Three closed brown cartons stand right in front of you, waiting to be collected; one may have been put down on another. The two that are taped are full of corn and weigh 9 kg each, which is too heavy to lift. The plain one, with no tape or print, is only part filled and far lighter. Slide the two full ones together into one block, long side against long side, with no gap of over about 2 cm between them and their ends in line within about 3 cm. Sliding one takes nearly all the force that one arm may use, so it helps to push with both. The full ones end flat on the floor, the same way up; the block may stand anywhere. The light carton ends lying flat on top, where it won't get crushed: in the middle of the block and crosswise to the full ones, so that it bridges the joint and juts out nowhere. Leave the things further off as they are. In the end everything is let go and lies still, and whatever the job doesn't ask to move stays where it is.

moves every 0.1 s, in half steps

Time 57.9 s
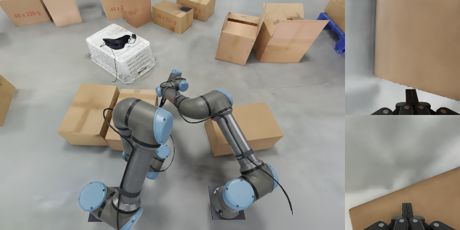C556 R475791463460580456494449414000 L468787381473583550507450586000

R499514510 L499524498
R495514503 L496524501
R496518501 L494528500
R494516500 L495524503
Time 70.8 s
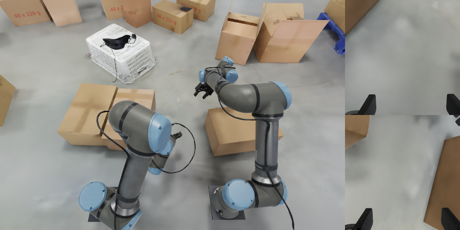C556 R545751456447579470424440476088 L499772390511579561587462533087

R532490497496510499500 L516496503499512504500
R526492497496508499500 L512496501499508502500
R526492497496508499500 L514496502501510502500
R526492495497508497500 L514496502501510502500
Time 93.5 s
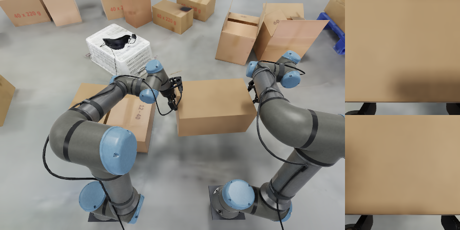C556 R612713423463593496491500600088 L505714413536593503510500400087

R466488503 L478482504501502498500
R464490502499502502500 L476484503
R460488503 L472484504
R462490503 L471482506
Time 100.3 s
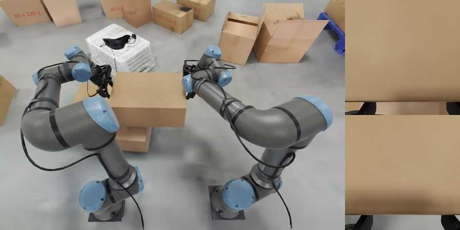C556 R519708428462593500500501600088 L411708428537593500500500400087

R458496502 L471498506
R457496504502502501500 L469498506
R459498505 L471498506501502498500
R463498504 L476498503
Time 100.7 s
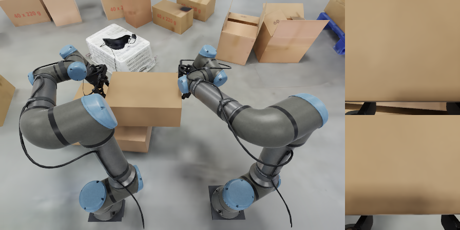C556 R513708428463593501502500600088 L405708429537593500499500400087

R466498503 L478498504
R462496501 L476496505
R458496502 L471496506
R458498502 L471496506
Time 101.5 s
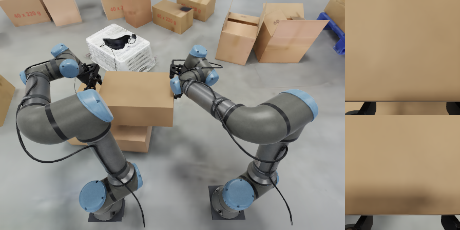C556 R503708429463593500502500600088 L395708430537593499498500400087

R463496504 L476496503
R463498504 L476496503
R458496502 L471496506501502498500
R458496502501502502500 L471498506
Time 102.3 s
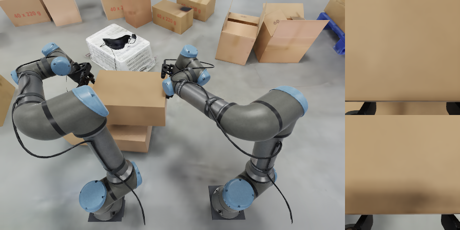C556 R491708429462593501503500600088 L383708432537593499498500400087

R464496502 L478498504500502500500
R464496502 L476498503
R458496502 L469498506
R458496502 L469498506
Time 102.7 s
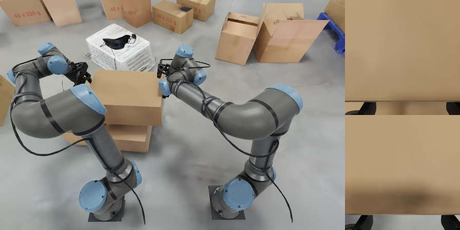C556 R486708430462593501503500600088 L378708433537593499497500400087

R458498502500500500500 L471498506
R458498502 L471496506501502498500
R458498502 L472496504
R465496500 L476498503
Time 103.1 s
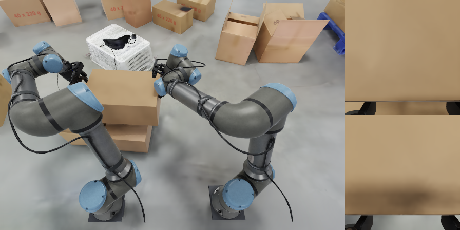C556 R480708430463593501504500600088 L372708434537593499496500400087

R465498500499502502500 L478498504
R463496500 L476498505
R458498502 L471496506
R458496502 L472498504500502500500
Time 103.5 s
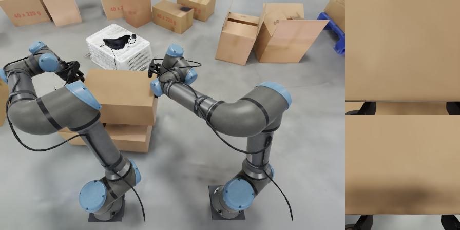C556 R475708430463593501505501600088 L367708435537593499496500400087

R458498502 L472498504
R458496500 L472498504
R458496502 L471498506
R465496500 L478498504
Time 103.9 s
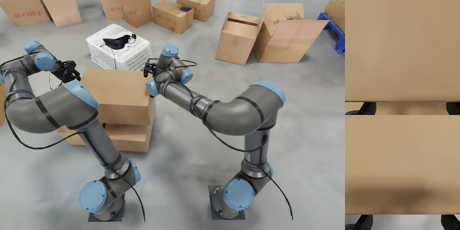C556 R469708431463593501505501600088 L361708436537593498495500400087

R465498500 L478498504
R463498500 L476498503499502498500
R458498500501502502500 L472498504
R458496500 L471498506
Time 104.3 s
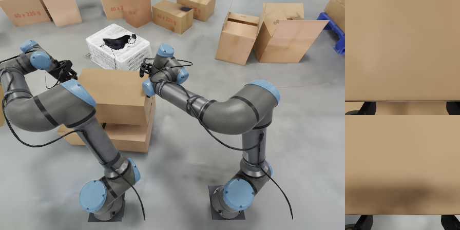C556 R463708431462593502506500600088 L356708437537593498494500400087

R458496500 L472498504
R458498502 L471498506
R460498501 L472498504500502500500
R465498500 L478498504
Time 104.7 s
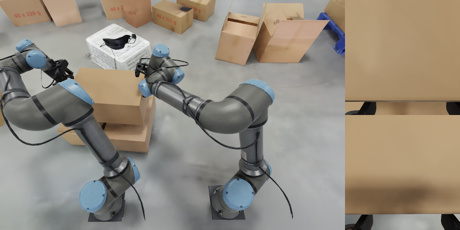C556 R458708431462593502507500600088 L350708438537593497494500400087

R467498499 L480498503
R469498499 L482500503
R469498499 L482500503
R471498500 L485500502
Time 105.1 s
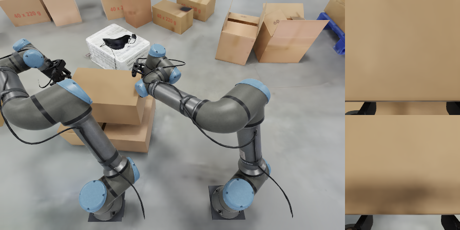C556 R453708432462593502507500600088 L346708438537593497494500400087

R473500500 L487498502
R475498499 L489498503
R478498498500500500500 L489498503
R480498498 L491498502
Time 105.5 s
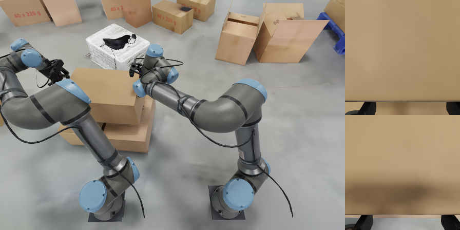C556 R451708432462593502507500600088 L343708439537593497494500400087

R480498498 L491498502
R482498499 L494498500501502498500
R482498499 L496500501
R484498499 L496500501
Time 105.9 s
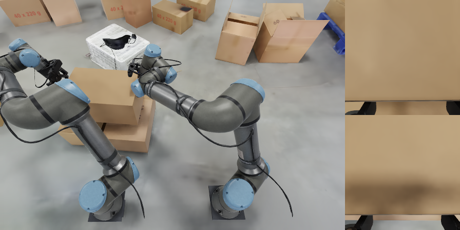C556 R449708432463593502507500600088 L341708439537593497493500400087

R484498499 L497498503
R484498497 L498496501
R486498498 L498498501
R486498498
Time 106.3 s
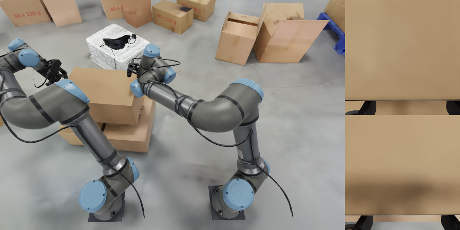C556 R448708432463593502507500600088 L340709439537593497493500400087

R486498498 L499498502
R486498498 L499498502
R484498497 L498498501
R484496499 L498498501
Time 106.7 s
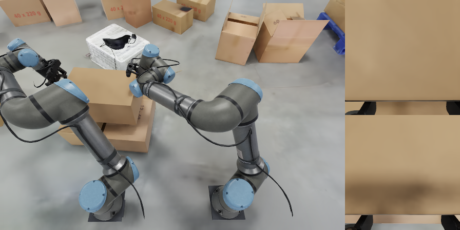C556 R447708432463593502507500600088 L339709439537593497493500400087

R486498498 L498498499
R486498498 L500498500
R486498498 L498498499
R486498498 L498498501
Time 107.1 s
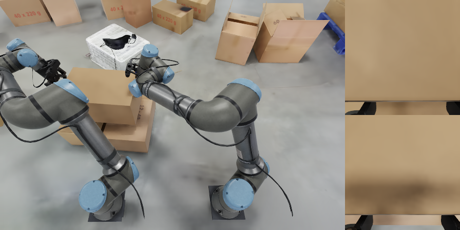C556 R445708432463593502507500600088 L338709439537593497493500400087

R488496499
R490498497
R492498500 L504498499
R492498498 L504498499
R492498498 L504498499
R492498498 L504496499
R492498498 L504496499
R492498498 L504496499
R492498498 L504496499
R492498498 L504496499
R492498498 L504496499
R492498498 L504496501
R492498498 L504496501
R492498498 L504496499
R492498498 L504498499
R492498498 L504498499
R492498498 L504496499
R492498498 L504496499
R490504499 L504504501
R490512499 L504510501
R490516499 L502516501
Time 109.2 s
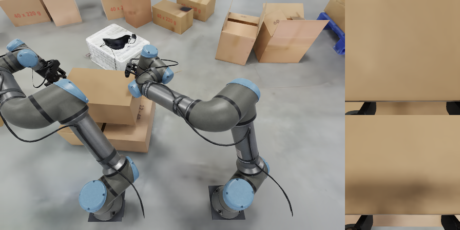C556 R445710432463593502507500600088 L337710440537593497493500400087

R490516497 L504516499
R490514497 L502514501
R490514499 L504512501
R490510499 L504512501
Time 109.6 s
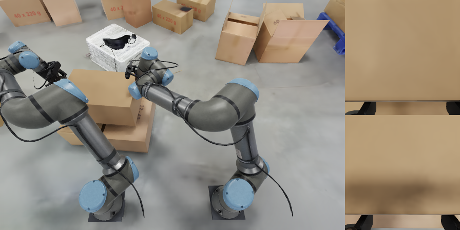C556 R445712432463593502507500600088 L337713440537593497493500400087

R492510500 L504510499
R492508498 L504510499
R492508498 L504508499
R492506498 L504508499
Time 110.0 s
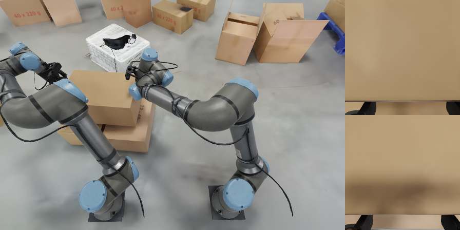C556 R445714432463593502507500600088 L337714440537593497493500400087

R492506498 L504506499
R494504498 L504504499
R494504498 L502504501
R494504498 L502504501
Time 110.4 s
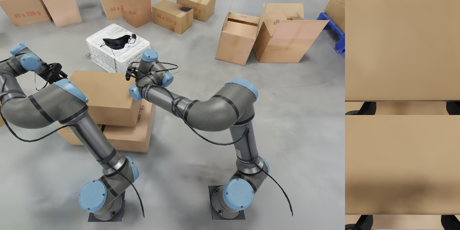C556 R445715432463593502507500600088 L337715440537593497493500400087

R494504498 L502506501
R494502498
R496504499 L502502499
R496504499 L500502500
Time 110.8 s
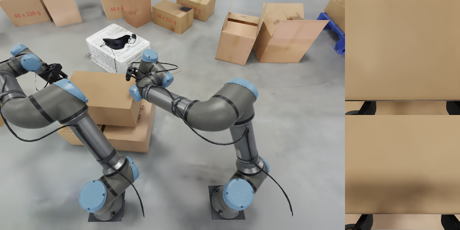C556 R445716432463593503507500600088 L337716440537593497493500400087

R496504499 L500504500
R496502499
R498502499 L498498499
R501502498 L498498499
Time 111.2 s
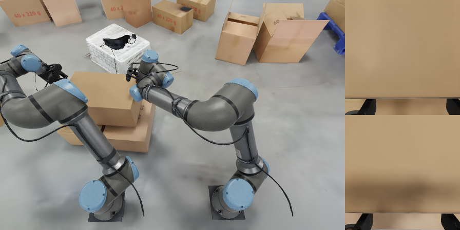C556 R445716432463593502507500600087 L337717440537593497493500400087

L496498499
R501498498 L496500501
hold
hold
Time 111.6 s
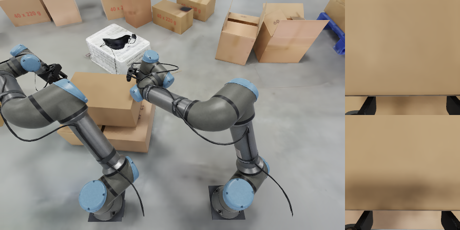C556 R445716432462593502507500600087 L336717440537593497493500400087

hold
hold
R511496499 L487496500
R521494498 L477492502
R521496498 L479494502
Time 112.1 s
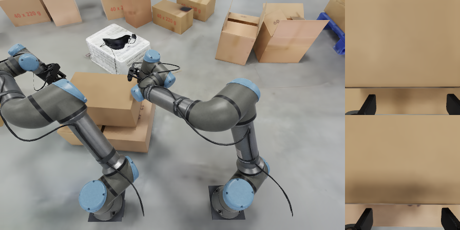C556 R447716432462592502506500600087 L334716440538593497493500400087

R518490497 L485488496
R516482494 L490482493
R521474492 L486474490
R521474492 L486472490
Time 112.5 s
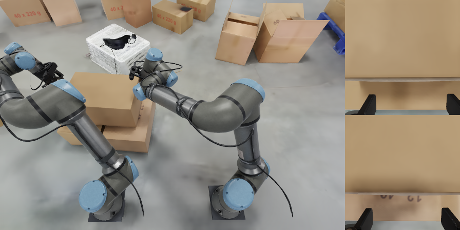C556 R450712431462592503506500600087 L332713439538593497493500400087

R519474491 L486470490
R519476491 L486468490
R517480490 L488470492
R520480489 L491472487
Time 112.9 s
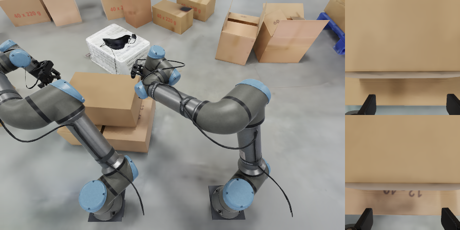C556 R453708429462592503506500600087 L329709437538592497493500400087

R518480487 L492472483
R522480483 L494472477
R520480483 L494474477
R517484486 L495480482
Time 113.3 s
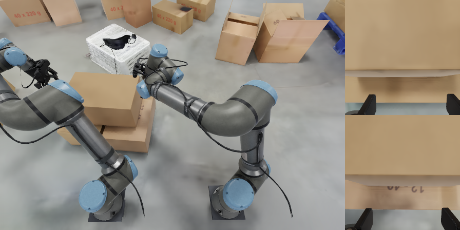C556 R456704427462592503506500600087 L328705434538593497493500400087

R516484488 L495480482
R518484487 L495478482
R522480483 L494474477
R522480483 L494474477
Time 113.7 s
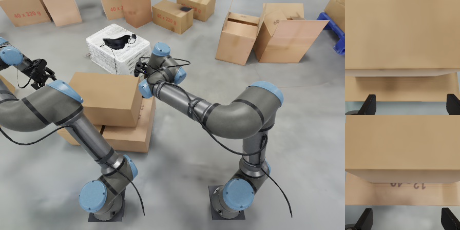C556 R459700424462592503506500600087 L327701431538593497493500400087

R516486488 L495478482
R510494493 L498486491
R503500497 L499494498
L501496498
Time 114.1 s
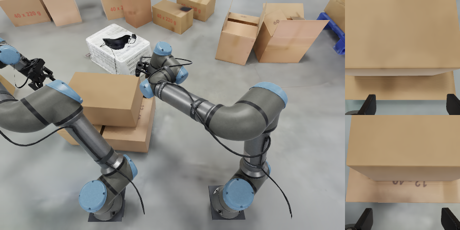C556 R461699423462592503506500600087 L327700429538593497493500400087

hold
hold
hold
hold
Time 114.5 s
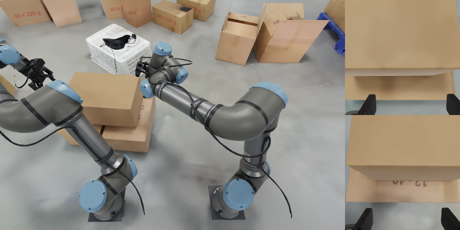C556 R461699423462592502506500600087 L327699429538593497493500400087

hold
hold
hold
hold
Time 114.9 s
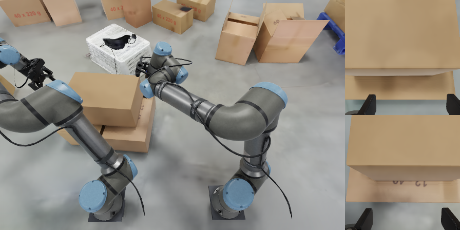C556 R461699423462592502507500600087 L327699429538593497493500400087

hold
hold
hold
hold
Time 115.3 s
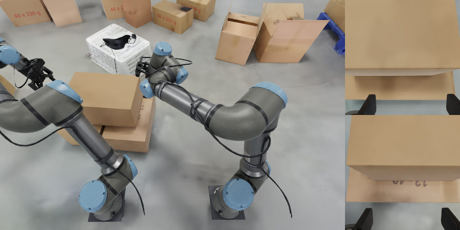C556 R461699423462592502507500600087 L327699429538593497493500400087

hold
hold
hold
hold
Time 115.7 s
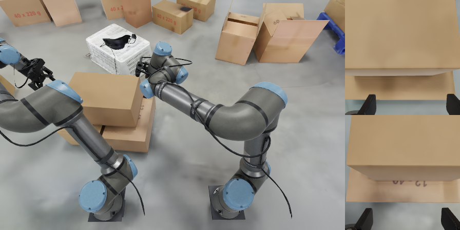C556 R461699423462592502507500600087 L327699429538593497493500400087

done
